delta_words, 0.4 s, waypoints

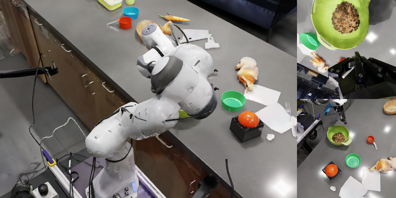R 119 997 1238, 34 91 24, -90 24 37, 1. Camera 1138, 0 68 74, 100 0 0

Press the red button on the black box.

R right 137 up 12 near 100 tipnear 6 cw 2 tipleft 10 close 1
